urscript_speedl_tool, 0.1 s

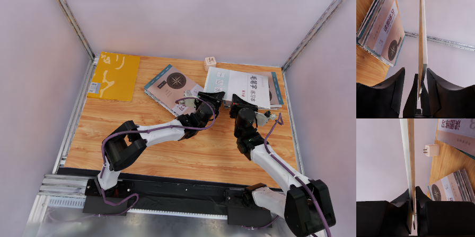R 262 708 421, 26 25 93, -1 97 -25, 5. L 197 717 428, 41 26 88, 3 -96 26, 34. Camera 921, 2 91 41, 100 -2 0

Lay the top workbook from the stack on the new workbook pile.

speedl(in_tool([-0.003, -0.004, -0.004, -0.01, 0.00, -0.03]), a=5) # right
rq_move(255) # right
speedl(in_tool([0.001, 0.008, 0.002, -0.03, 0.02, -0.01]), a=5) # left
rq_move(255) # left
